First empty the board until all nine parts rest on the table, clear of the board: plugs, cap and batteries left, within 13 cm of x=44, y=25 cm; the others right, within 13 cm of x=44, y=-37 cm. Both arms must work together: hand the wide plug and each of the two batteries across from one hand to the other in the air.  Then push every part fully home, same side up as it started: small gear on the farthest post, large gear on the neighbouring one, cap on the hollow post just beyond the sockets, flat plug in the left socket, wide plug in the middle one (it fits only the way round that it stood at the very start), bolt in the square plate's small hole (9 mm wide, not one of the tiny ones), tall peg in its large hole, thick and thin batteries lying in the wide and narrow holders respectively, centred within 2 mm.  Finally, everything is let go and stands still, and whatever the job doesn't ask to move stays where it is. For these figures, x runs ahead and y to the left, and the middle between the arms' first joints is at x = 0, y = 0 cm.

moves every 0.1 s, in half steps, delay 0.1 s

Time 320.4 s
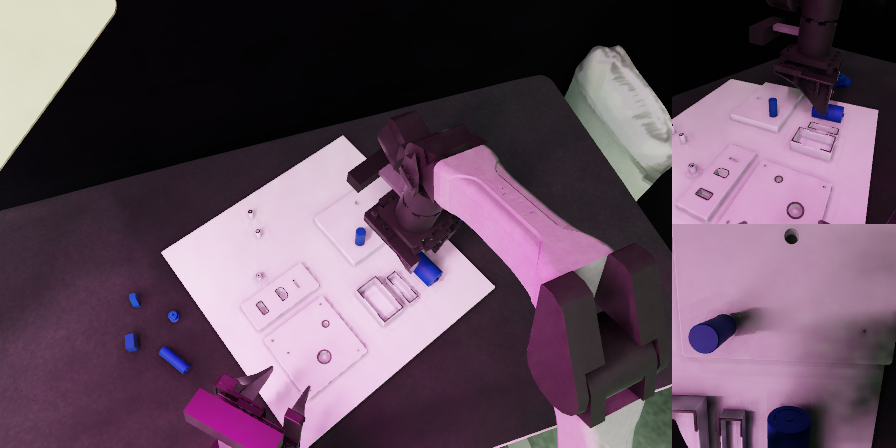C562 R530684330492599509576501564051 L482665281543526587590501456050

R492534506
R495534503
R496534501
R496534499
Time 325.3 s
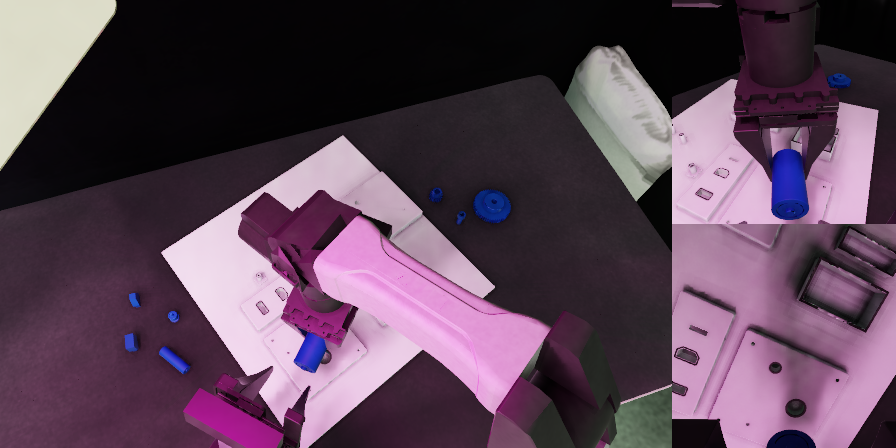C562 R492673296507599507589497455029 L482665281543526587590501456050

R497482509506502506490
R497486508505502504490
R498492506
hold
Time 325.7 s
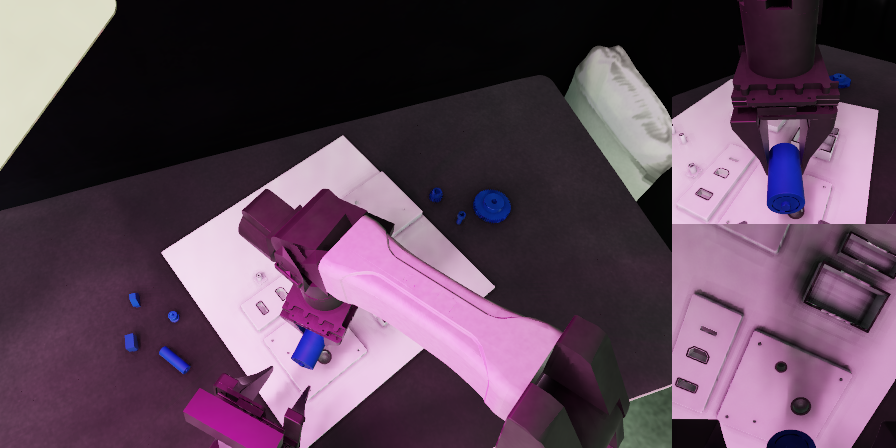C562 R491671297505599510589500454029 L482665281543526587590501456050

hold
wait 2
L512506521
L522510541
L530514554
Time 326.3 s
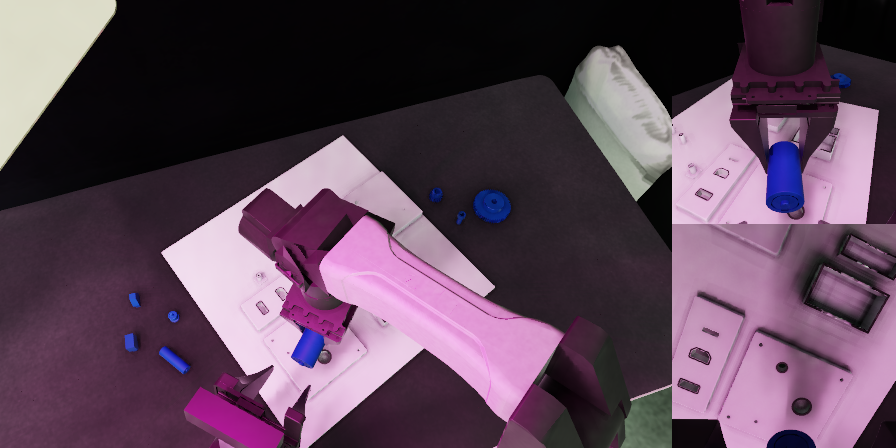C562 R491670297505599511589501454029 L483667283542528586590501456050

L533508558505498497500
L530494548508498496500
L524490542509496497500
L514484528508498496500
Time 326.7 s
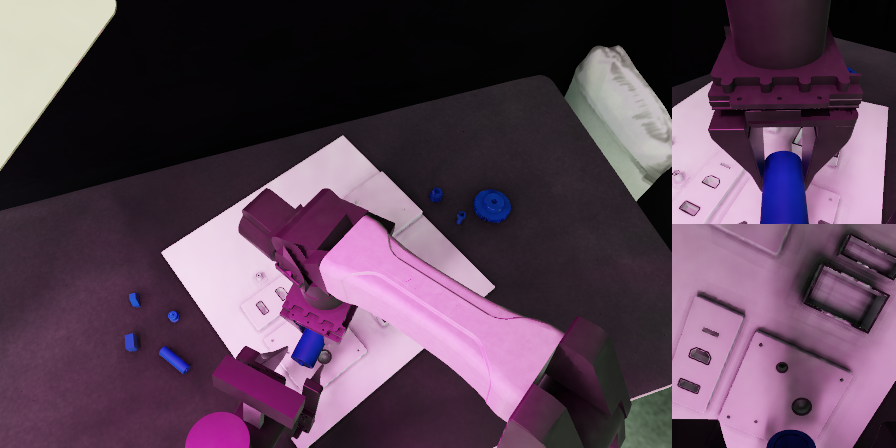C562 R491670297505599511589501454029 L487670290542529586590501456050

L509486518506498496500
L506492508
L504496506
L504498506
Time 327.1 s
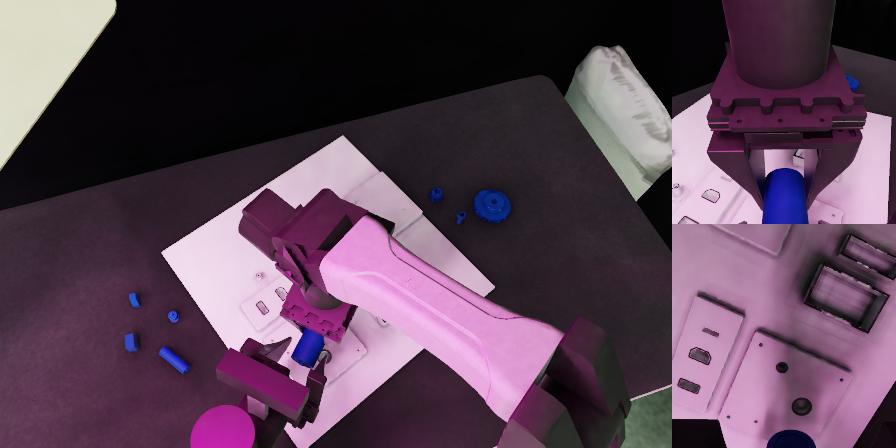C562 R491670297505599511589501454029 L487668291542526587590501456050

L504498506
L505498504
L503498503
L504498501
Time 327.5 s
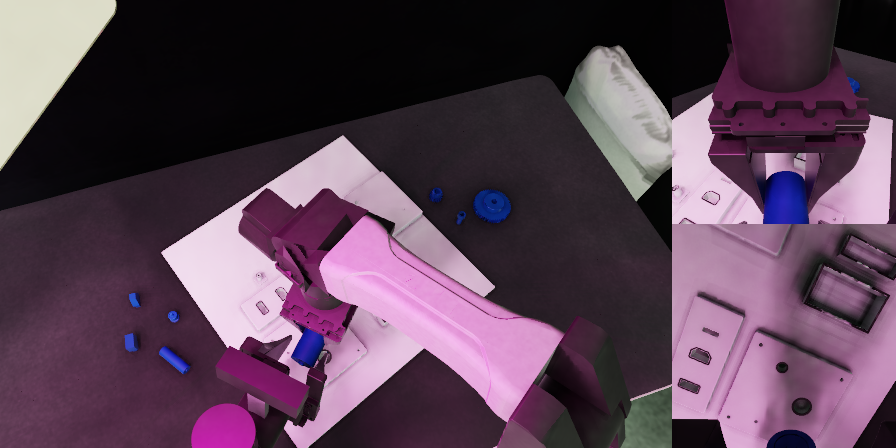C562 R491670297505599511589501454029 L488668292542526587590500457050

hold
hold
hold
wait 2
L500502500500500500460
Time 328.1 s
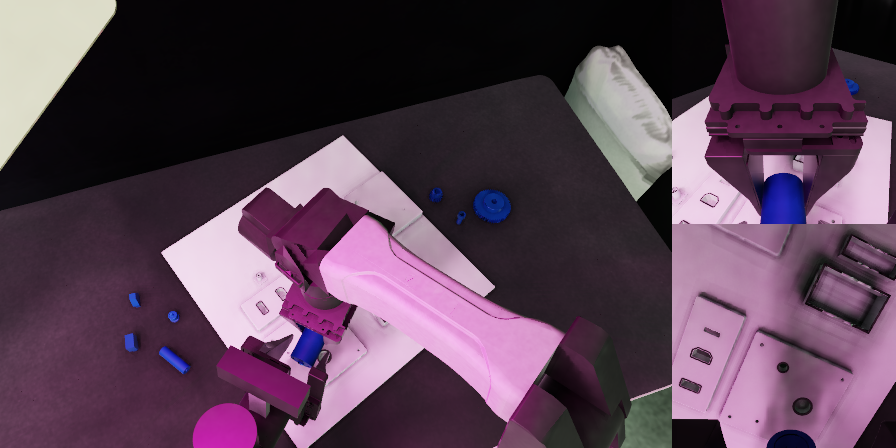C562 R491670297505599511589501454029 L488668292542525587590500457050

L500502500500500500460
L500500500500500500464
L501500498501500503472
L501500498501500503472
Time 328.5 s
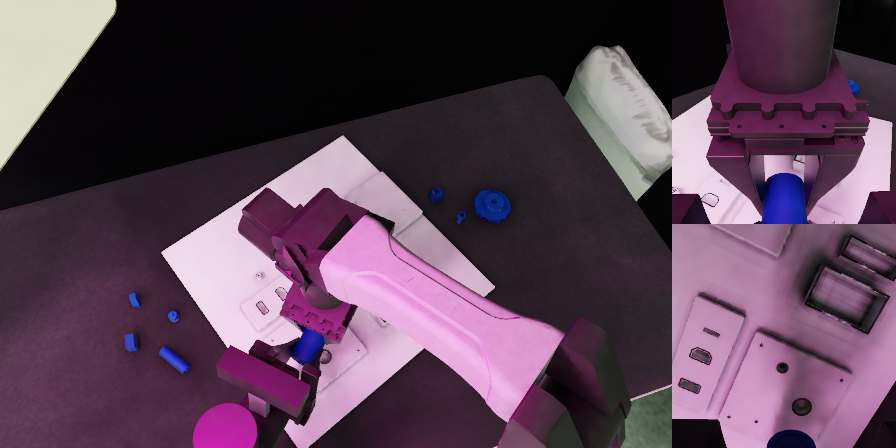C562 R491670297505599511589501454029 L488668292541525587590500457029

L501500498499500502472
L501500498
L501502498
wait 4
R498500499499502502523
R498500499499502502523
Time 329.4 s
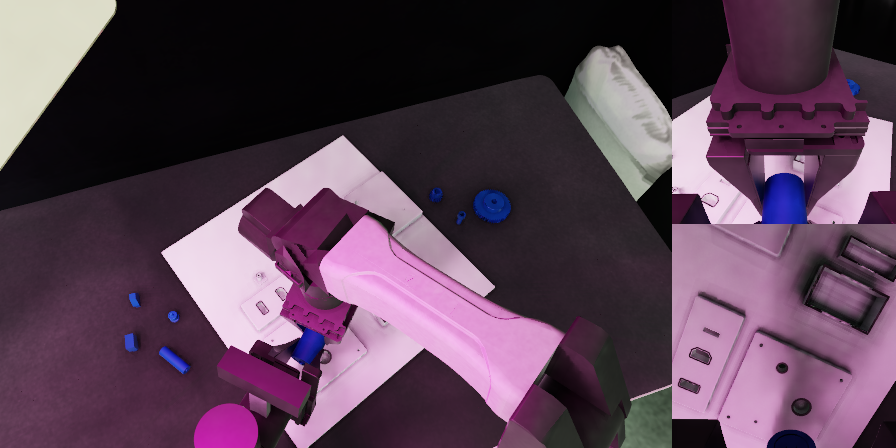C562 R492670297505599511589500455029 L488668292541525588590500457029

R498500499499500502522
hold
L495498503
L495498503
